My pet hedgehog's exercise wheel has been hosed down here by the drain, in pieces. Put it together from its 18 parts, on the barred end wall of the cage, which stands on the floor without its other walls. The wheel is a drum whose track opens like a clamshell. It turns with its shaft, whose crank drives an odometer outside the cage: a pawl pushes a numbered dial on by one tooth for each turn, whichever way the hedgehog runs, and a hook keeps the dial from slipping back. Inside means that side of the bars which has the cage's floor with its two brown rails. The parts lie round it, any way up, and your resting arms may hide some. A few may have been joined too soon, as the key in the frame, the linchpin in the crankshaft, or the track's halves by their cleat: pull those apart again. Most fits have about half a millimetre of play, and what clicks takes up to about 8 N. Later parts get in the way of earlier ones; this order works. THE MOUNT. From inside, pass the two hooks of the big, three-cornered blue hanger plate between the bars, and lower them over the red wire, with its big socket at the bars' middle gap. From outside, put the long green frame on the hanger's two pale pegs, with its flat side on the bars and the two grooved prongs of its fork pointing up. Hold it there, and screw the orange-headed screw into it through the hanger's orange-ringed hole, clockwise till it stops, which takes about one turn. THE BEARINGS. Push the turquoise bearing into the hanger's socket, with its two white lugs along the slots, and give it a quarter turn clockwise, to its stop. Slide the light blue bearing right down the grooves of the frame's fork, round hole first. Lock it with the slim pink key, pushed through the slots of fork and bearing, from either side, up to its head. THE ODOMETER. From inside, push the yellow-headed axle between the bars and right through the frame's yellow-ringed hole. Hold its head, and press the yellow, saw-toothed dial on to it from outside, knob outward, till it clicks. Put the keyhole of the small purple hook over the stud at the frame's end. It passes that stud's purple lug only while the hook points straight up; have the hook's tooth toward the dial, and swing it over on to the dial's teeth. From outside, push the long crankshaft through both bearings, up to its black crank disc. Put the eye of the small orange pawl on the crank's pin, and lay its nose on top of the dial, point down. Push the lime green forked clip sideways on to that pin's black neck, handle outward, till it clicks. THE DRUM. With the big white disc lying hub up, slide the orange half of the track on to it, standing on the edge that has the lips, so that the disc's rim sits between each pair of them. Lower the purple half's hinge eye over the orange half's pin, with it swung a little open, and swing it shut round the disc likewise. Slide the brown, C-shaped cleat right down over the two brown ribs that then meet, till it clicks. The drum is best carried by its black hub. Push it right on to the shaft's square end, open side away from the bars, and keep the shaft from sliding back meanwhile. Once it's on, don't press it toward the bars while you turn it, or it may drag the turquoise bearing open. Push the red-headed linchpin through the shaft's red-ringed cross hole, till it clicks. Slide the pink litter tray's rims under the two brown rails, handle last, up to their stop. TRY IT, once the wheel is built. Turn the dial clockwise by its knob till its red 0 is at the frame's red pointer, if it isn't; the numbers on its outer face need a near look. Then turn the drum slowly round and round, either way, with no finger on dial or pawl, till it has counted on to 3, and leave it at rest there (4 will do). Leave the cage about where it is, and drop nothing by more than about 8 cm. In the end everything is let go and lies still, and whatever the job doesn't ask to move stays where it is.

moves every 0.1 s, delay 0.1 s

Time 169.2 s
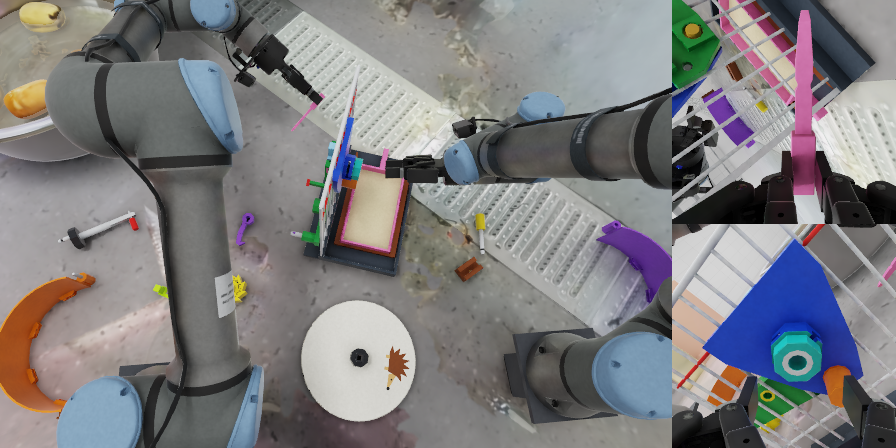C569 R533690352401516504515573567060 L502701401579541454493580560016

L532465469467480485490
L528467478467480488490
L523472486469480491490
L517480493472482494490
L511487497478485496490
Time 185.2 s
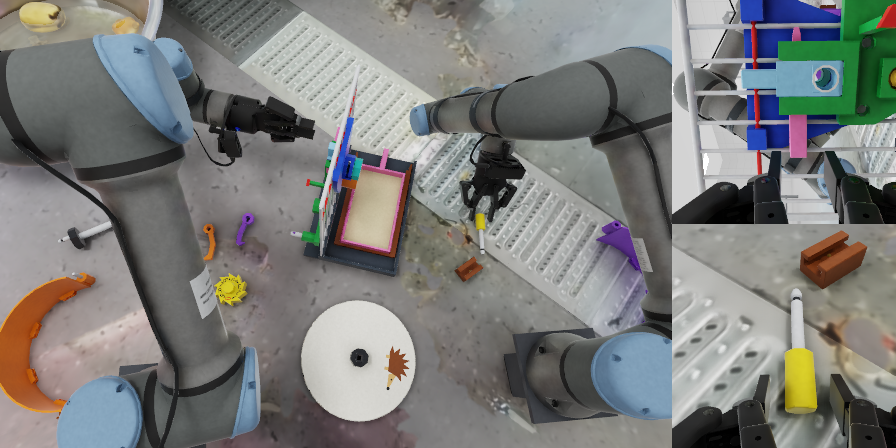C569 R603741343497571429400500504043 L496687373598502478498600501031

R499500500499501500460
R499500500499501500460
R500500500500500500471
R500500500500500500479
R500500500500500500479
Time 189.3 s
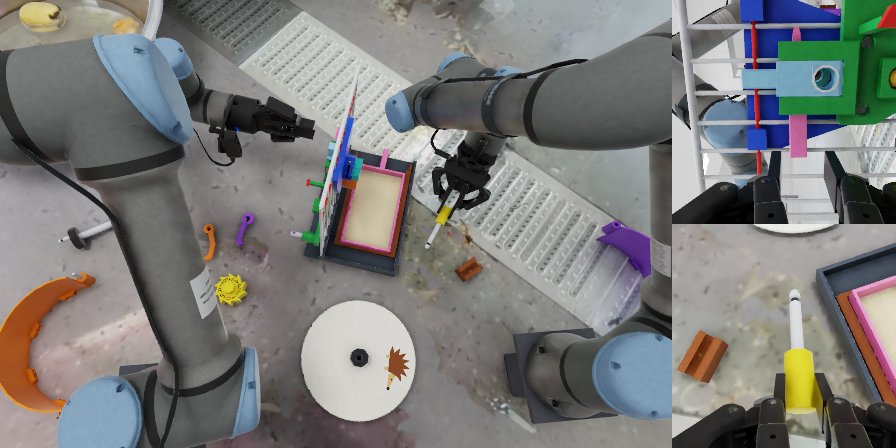C569 R571714337479585452414508551021 L496687373598502478498600501031

R493501499502507498490
R490501499503509498490
R488501499503511498490
R486501500503513498490
R485501499503515498490
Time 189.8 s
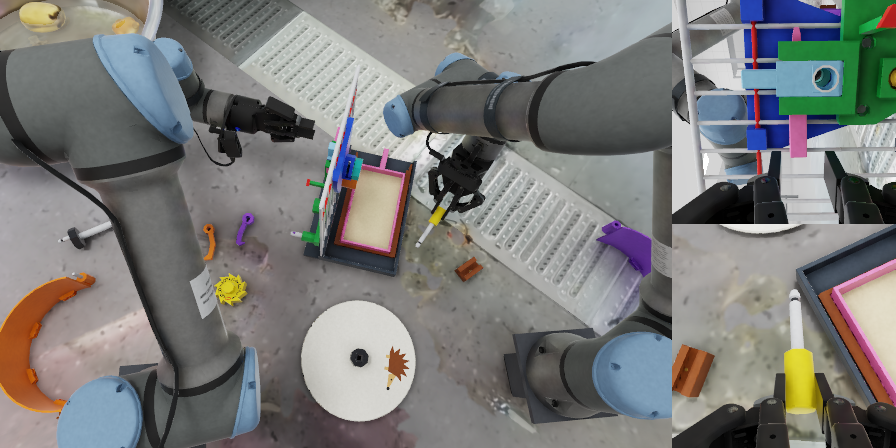C569 R567715336475588459423508563021 L496687373598502478498600501031

R483501499503517499490
R481500499503518499490
R479498499502519500490
R478497499502520501490
R478496498501521502490
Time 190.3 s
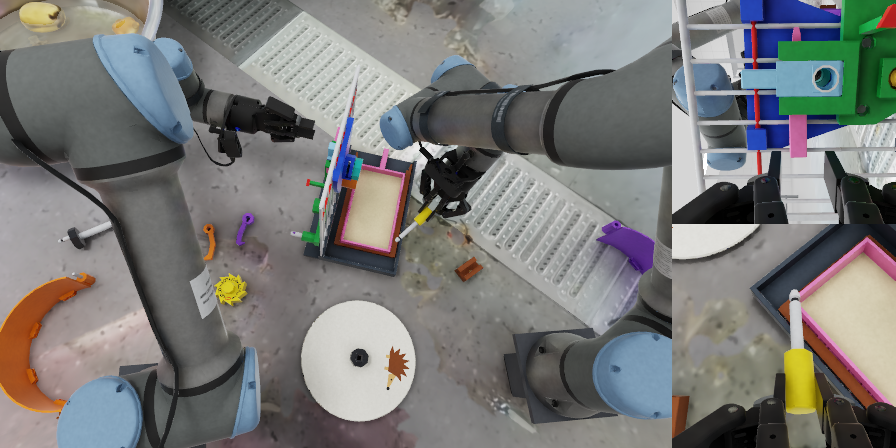C569 R559715336466589471444505583021 L496687373598502478498600501031

R477495497500522503490
R476494497499522504490
R476493496498522505490
R476492496498521506490
R476491495497521507490
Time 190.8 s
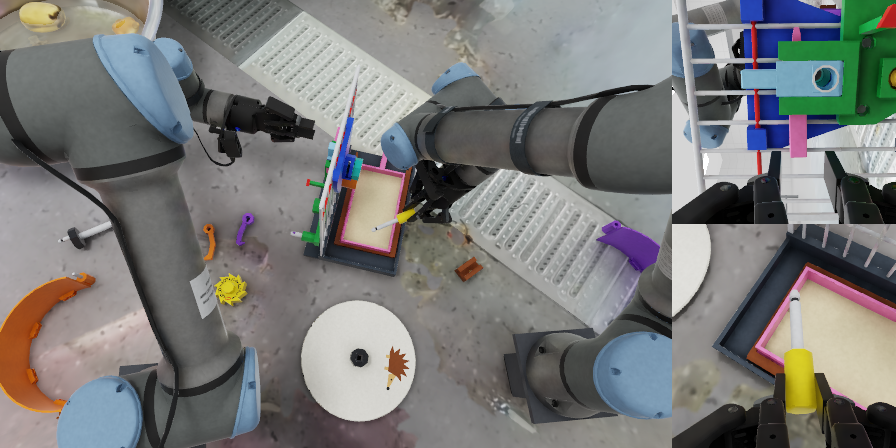C569 R548712335452586484475504597021 L496687373598502478498600501031

R476489495496520507490
R477488494494519508490
R478488494494518508490
R480488493493516508490
R481488493493515508490
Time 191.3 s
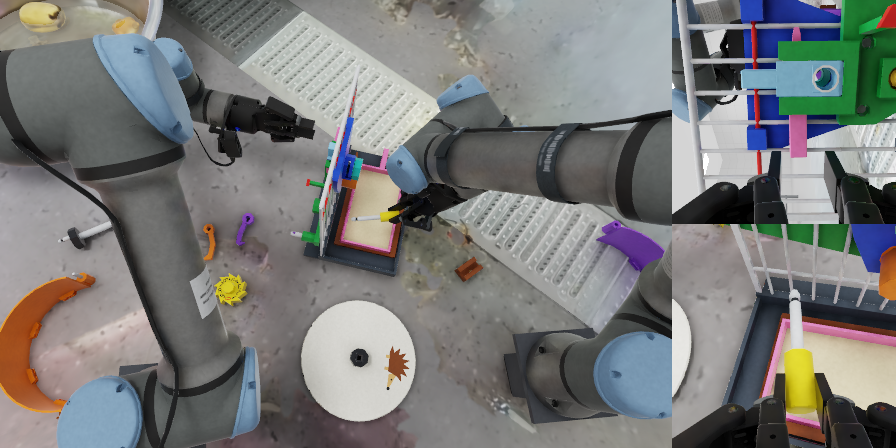C569 R538707332439579493503511599021 L496687373598502478498600501031

R483488493493513508490
R484488493494512507490
R487489494494510506490
R489491495494508506490
R492493496495506505490
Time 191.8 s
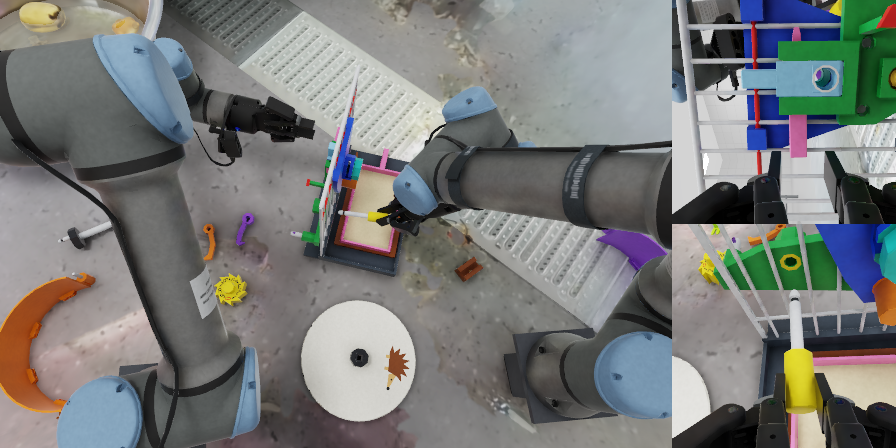C569 R532702329430571497519522596021 L496687373598502478498600501031

R493494496497504504490
R496496497498503502490
R498499499
hold
hold
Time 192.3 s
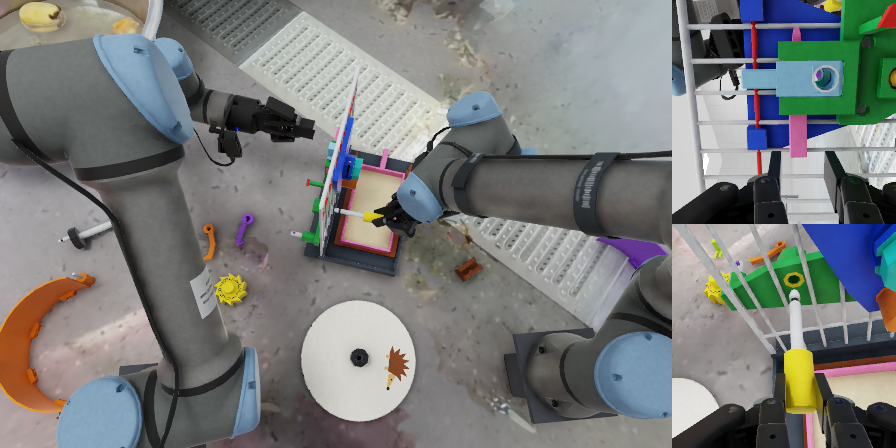C569 R530701328427569498522526594021 L496687373598502478498600501031

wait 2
R498501501
R495501501
R493501501
R492500501
R495500501
R496500501
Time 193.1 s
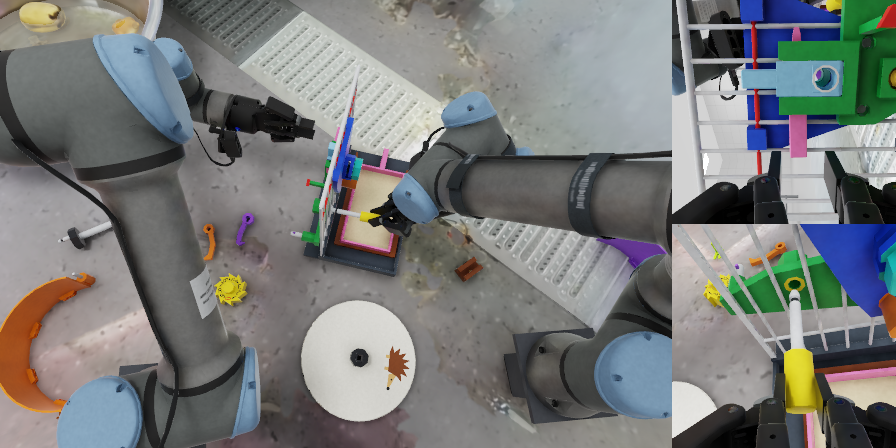C569 R527701329427569498522526594021 L496687373598502478498600501031

R498501501
R497500501
R496500501
R496500501
R496500501
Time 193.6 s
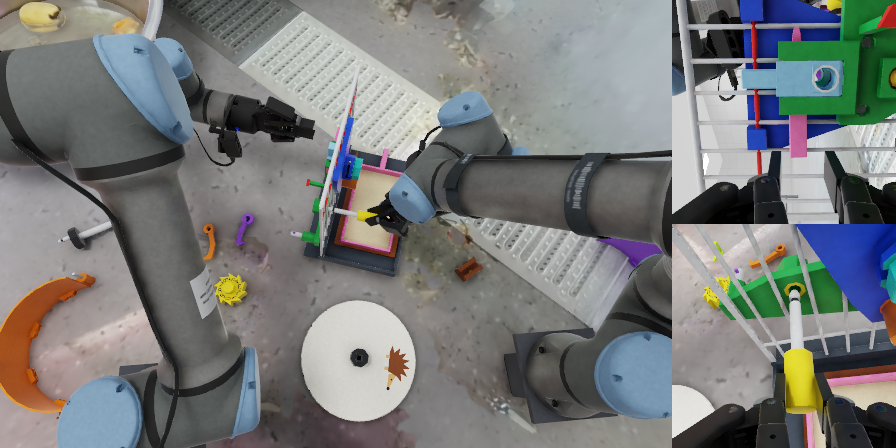C569 R526701329427569498522526594021 L496687373598502478498600501031

R497500501
R497500501
R496501501
R493501502
R490501502
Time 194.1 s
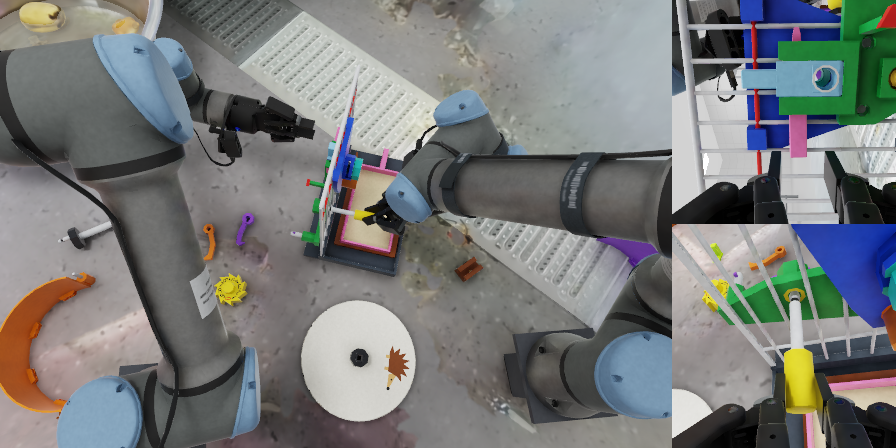C569 R524701329427569498522526594021 L496687373598502478498600501031

R488500503
R488500503
R488500503
R489500503
R492500502
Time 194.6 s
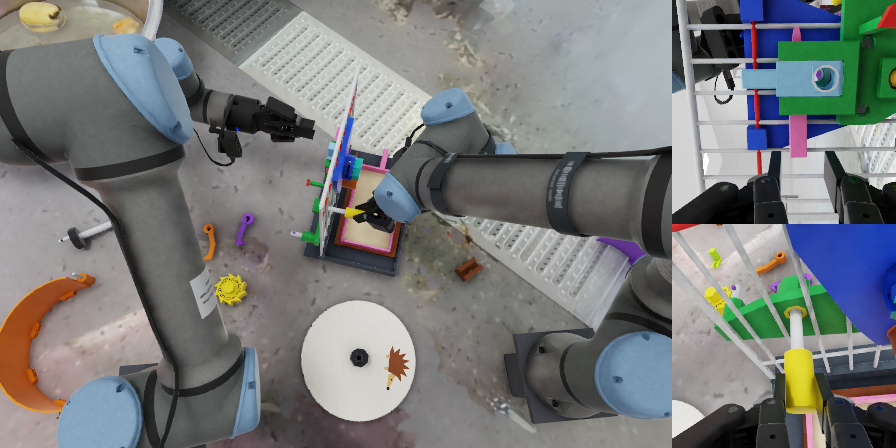C569 R519701331427569498522526594021 L496687373598502478498600501031

R493500502
R493500501
R492500502
R495500501
R495500501
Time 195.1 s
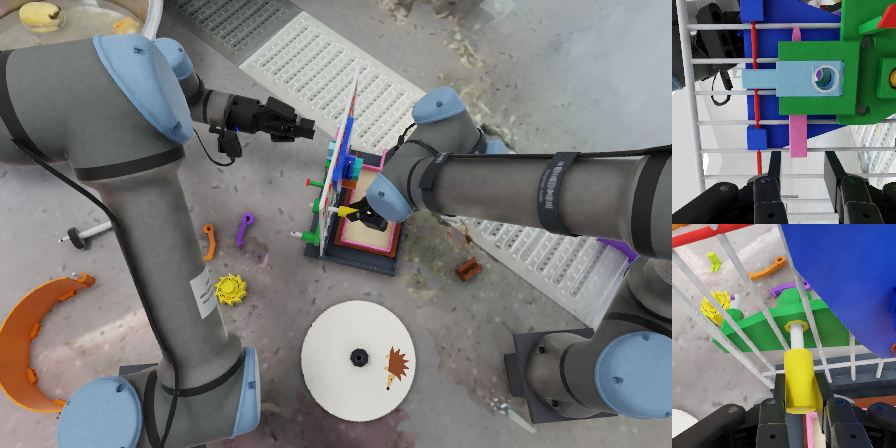C569 R516701331427569498522526594021 L496687373598502478498600501031

R495500501
R493500502
R494500502
R495500501
R496500501
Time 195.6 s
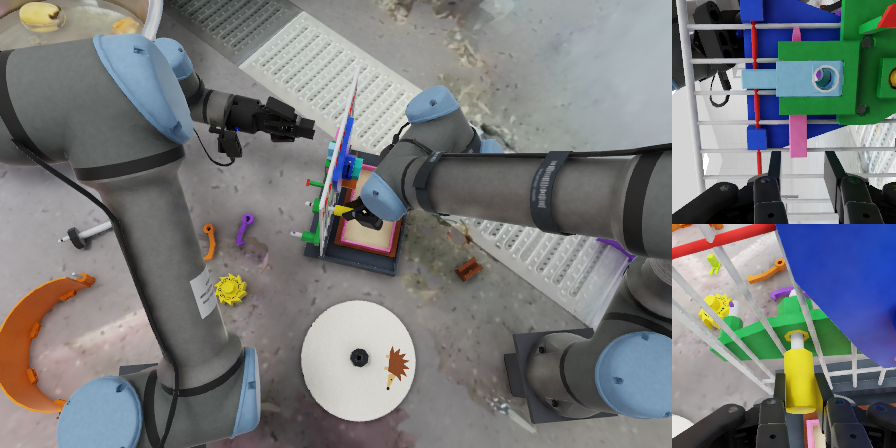C569 R514701332427569498522526594021 L496687373598502478498600501031

R496500501
R496500501
R496500501
R497500501
R497500501
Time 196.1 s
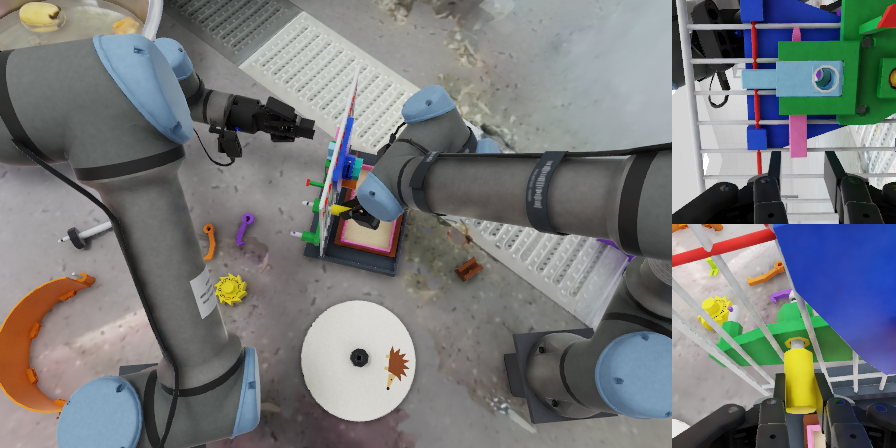C569 R512701332427569498522526594021 L496687373598502478498600501031

R497500501
R497500501
R497500501
R497500501
R496500501
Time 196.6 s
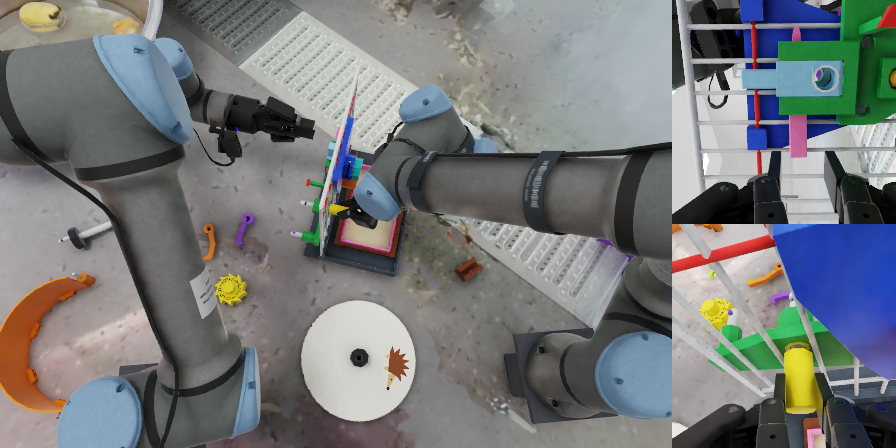C569 R511701332427569498522526594021 L496687373598502478498600501031

R496500501
R497500501
R497500501
R498500501
hold
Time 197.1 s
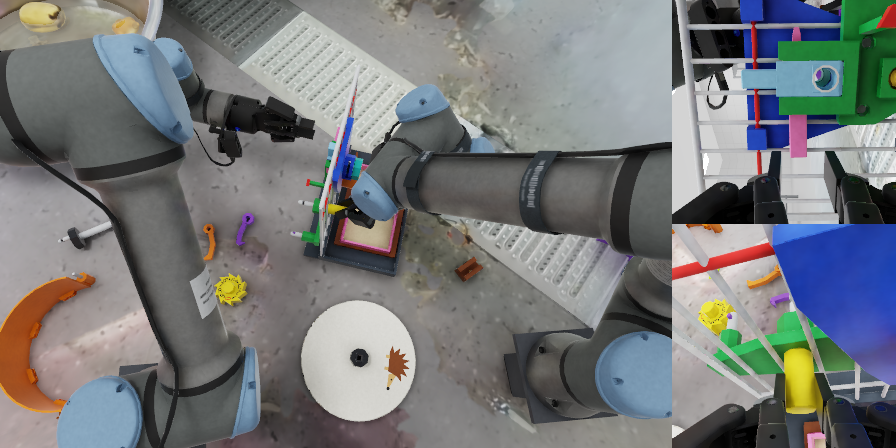C569 R510701332428569498522526594021 L496687373598502478498600501031

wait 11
R498500500
R497501500
R497501500
R498500501
R498499501
R498499501
R498499501
R498499501
R498499501
R498499501
R498499501
R498499501
R498499501
R498499501
R498499501
R497500501
R496501501
R496501501
R497500501
R496500501
R497500501
R497500501
R497500501
R497500501
R497500501
R497500501
R497500501
R497500501
R497500501
R497500501
R497499501
R497499501
R497499501
R497499501
R497499501
R497499501
R497499501
R497499501
R497499501
R497499501
R497499501
R497499501
R497499501
R497499501
R497499501
R497499501 L498500497503501500500
R497499501 L493503488511503499500
R497499501 L486506474522507499500
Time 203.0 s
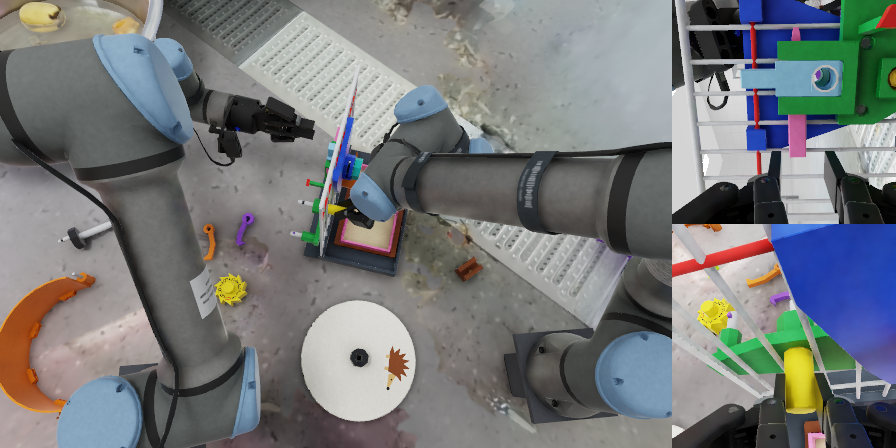C569 R510702332428569498522526594021 L496687372597503477498600505031

R497499501 L479511462532511499500
R497499501 L474516454540515500500
R497499501 L469522450544518500500
R497499501 L466526448545520500500
R497499501 L464529451543521500500
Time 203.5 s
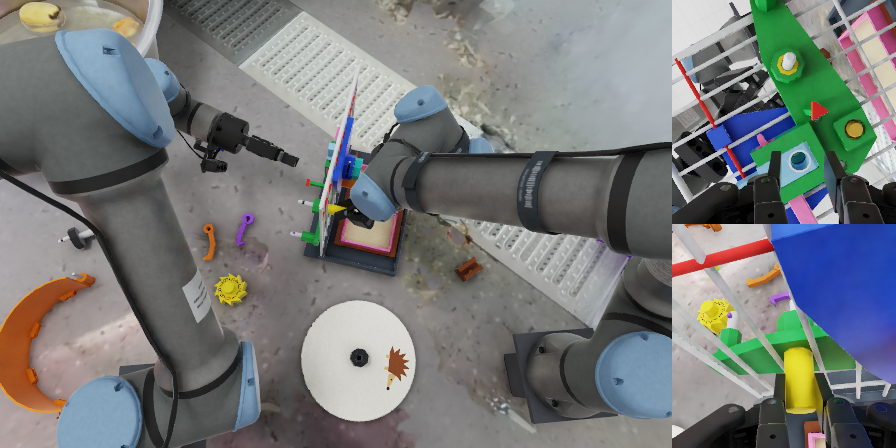C569 R510702332428569498522526594021 L484695352590521462506580560031

R497499501 L465529456540521501500
R497499501 L467526464534519502500
R497499501 L474520473526515502500
R497499501 L483513484516510501500
R497499501 L492506493507504500500
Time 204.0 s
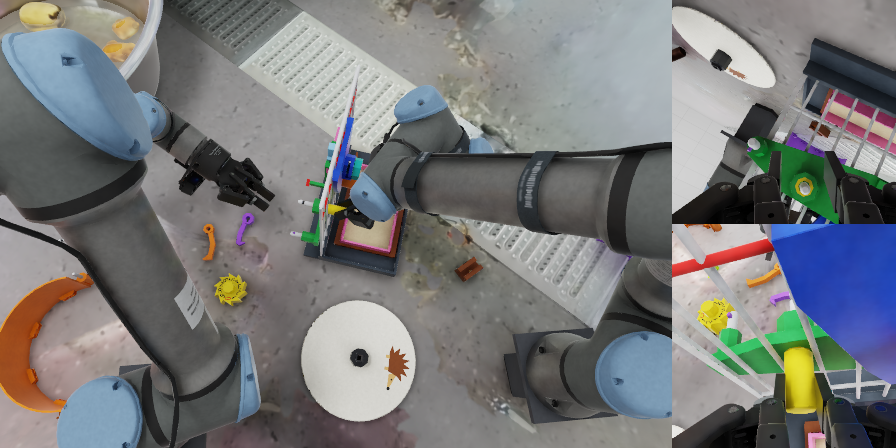C569 R510702332428569498522526594021 L472706336578544455525543586031

R497499501 L497501498
R497499501
R497499501
R497499501
R497499501
R497499501
R497499501
R497499501
R497499501
R497499501
R497499501
R497499501
R497499501
R497499501 L499502497502502501500
R497499501 L494507488508507501500
R497499501 L487515475516513502500
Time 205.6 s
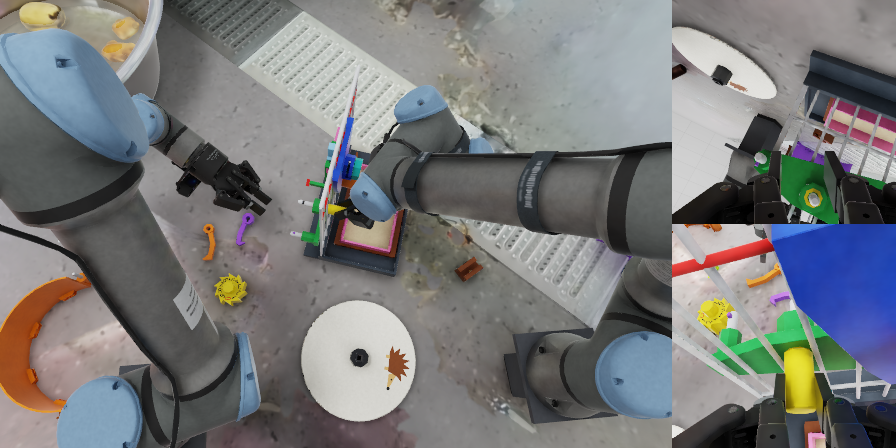C569 R510702332428569498522526594021 L470707335576547455528540587031

R497499501 L481522463522520503500
R497499501 L474526457526525504500
R497499501 L468528454528530505500
R497499501 L464527454528532506500
R497499501 L462524456525532508500
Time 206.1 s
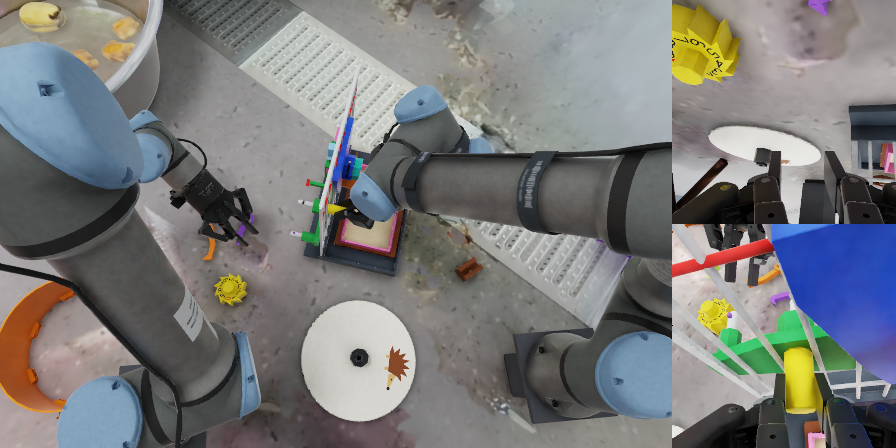C569 R510702332428569498522526594021 L459718316553570452560509579031

R497499501 L463520461522530508500
R497499501 L467515468517527508500
R497499501 L474510475513521506500
R497499501 L483505485508513504500
R497499501 L492502493504506502500
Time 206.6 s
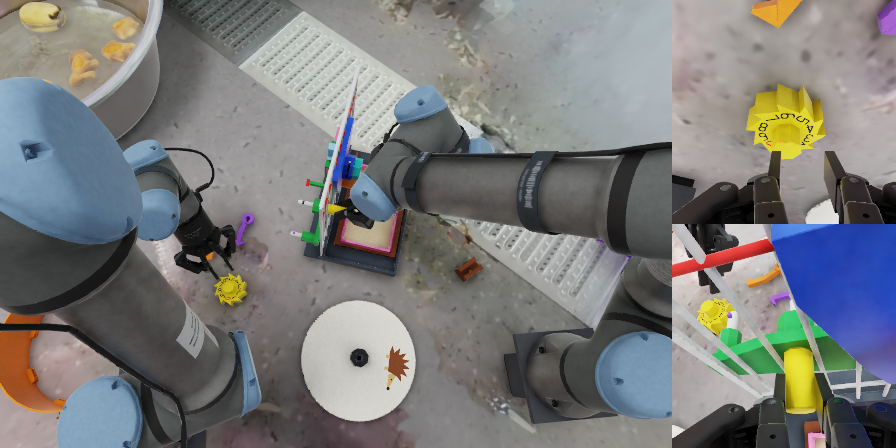C569 R510702332428569498522526594021 L446724301527586457585499552031

R497499501 L497501499
R497499501
R497499501
R497499501
R497499501
R497499501
R497499501
R497499501
R497499501
R497499501
R497499501
R497499501
R497499501
R497499501 L502504497500496500518
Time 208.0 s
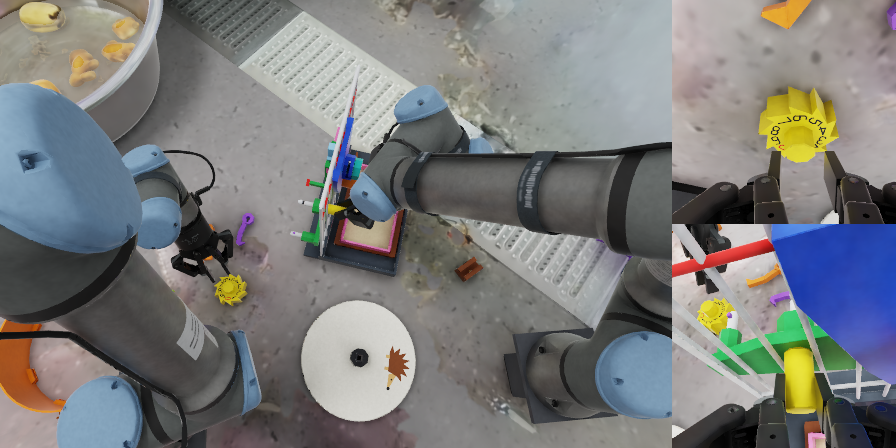C569 R510702332428569498522526594021 L445725301526587457586499551031

R497499501 L504509493500492500518
R497499501 L503508494499492500517
R497499501 L503509494499492499505
R497499501 L503510494500491499500
R497499501 L503509494500492499500
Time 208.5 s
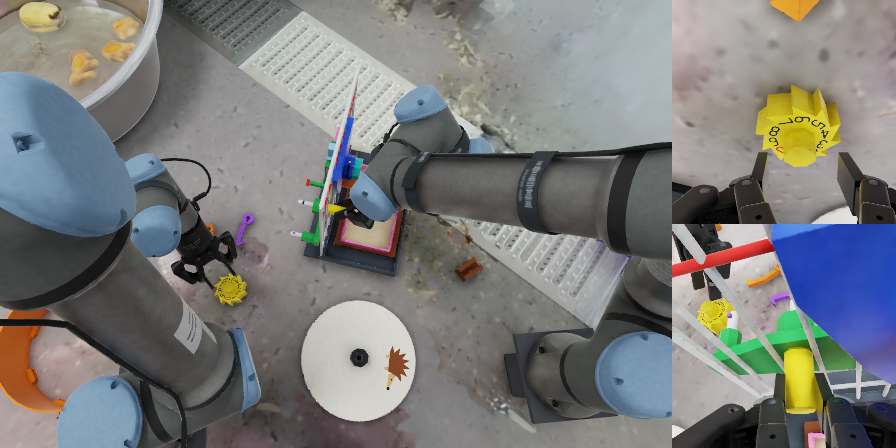C569 R510702332428569498522526594021 L446728298531586460580499560049

R497499501 L502507496500496500500
R497499501 L502507497
R497499501 L503510496
R498499501 L504510495
R497499501 L504509496
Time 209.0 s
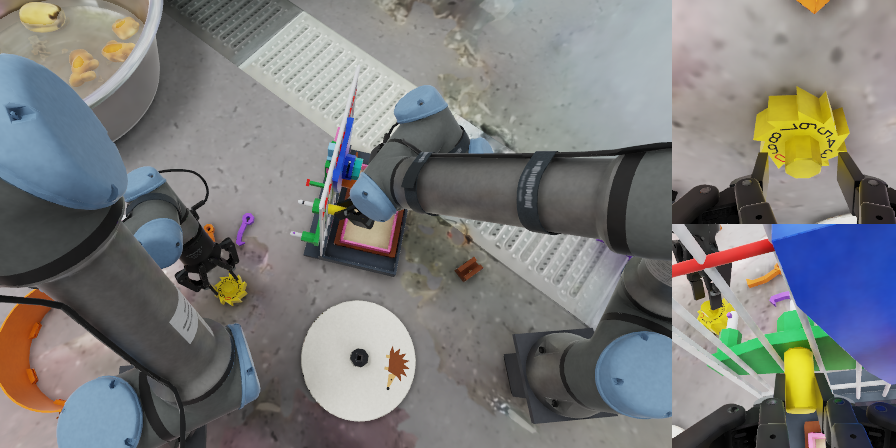C569 R510702332428569498522526594021 L447732297532586461577500563049

R497499501 L504509496
R497499501 L503506497
R497499501 L502503498
R497499501
R497499501 L500500500500500500460
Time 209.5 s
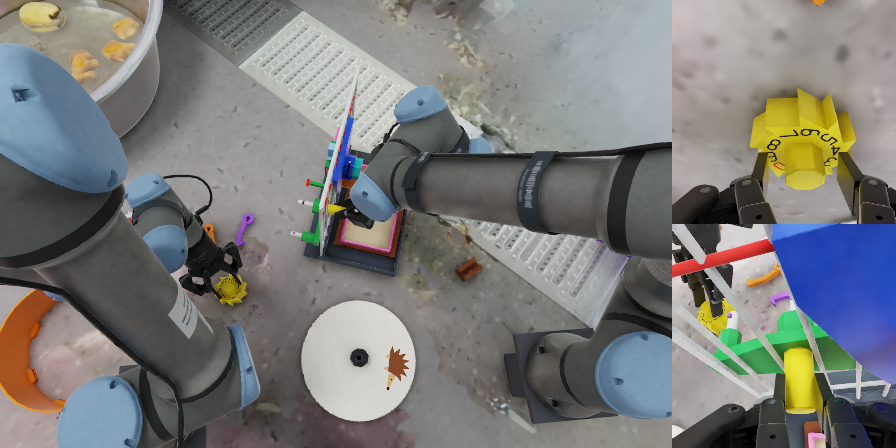C569 R510702332428569498522526594021 L448735295532586461577500563049

R498499501 L500500500500500500460
R498499501 L500500500500500500460
R497499501 L500500500500500500468
R497499501 L500499500500500500474
R497499501 L500499501500500500474
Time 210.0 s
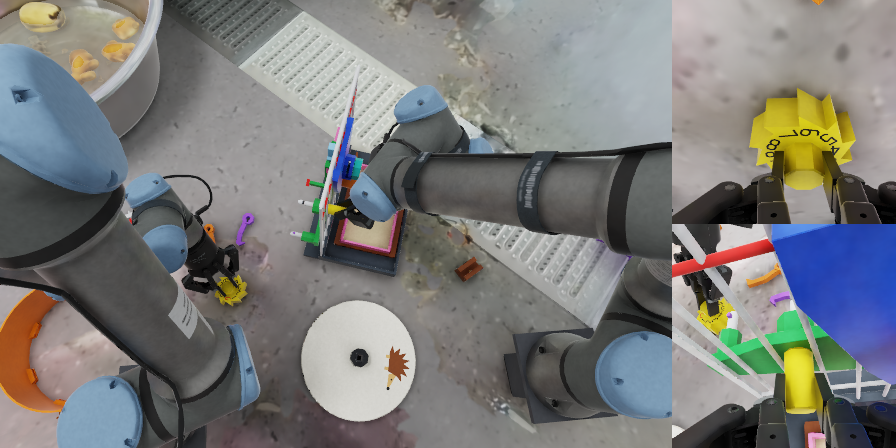C569 R510702332428569498522526594021 L448735295532586461577500563027

R498499501 L500499501500500500474
R498499501
R497499501
R497499501
R497499501
R498499501 L500495500
R498499501 L500490500
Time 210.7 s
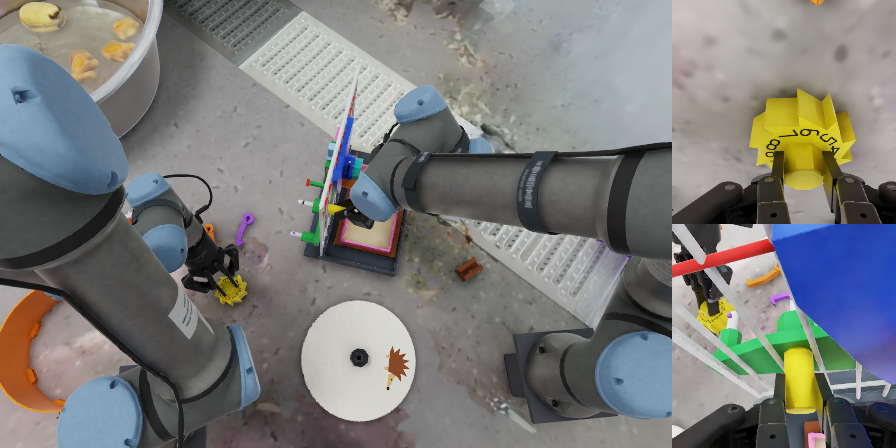C569 R510702332428569498522526594021 L449734296532586461577500563027

R498499501 L500486500
R497499501 L500486499
R497499501 L500486500
R498499501 L500486500
R498499501 L500491500
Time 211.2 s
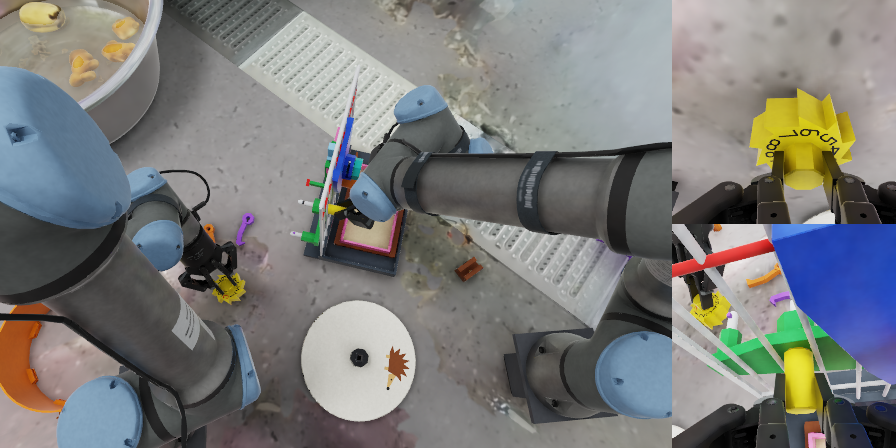C569 R510702332428569498522526594021 L449728296532586461577500563027

R498499501 L500496500
R497499501
R497499501
R498499501
R498499501
R498499501
R497499501
R497499501
R498499501
R498499501
R498499501
R497499501
R497499501
R498499501 L502500501500497500490
R498499501 L503499503499494501490
R498499501 L505499505498490501490
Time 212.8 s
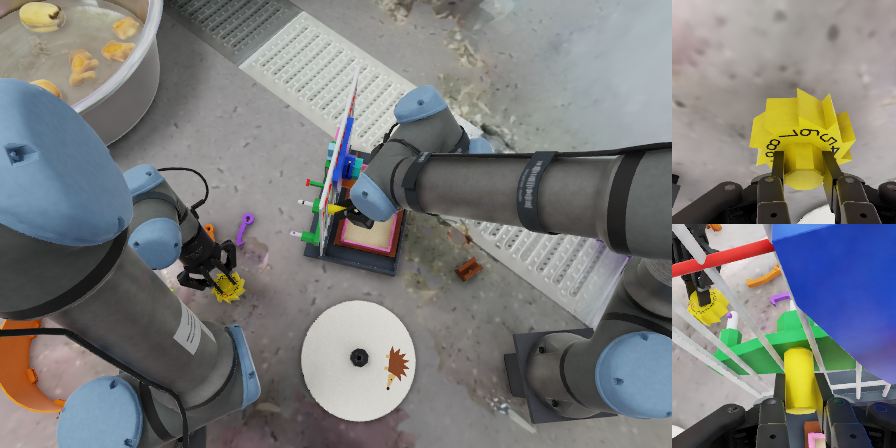C569 R510702332428569498522526594021 L449727296533586462576500565027

R497499501 L506498506496487501490
R497499501 L508498508496484501490
R498499501 L509497509495481501490
R498499501 L510497511494479501490
R498499501 L511496513492477501490
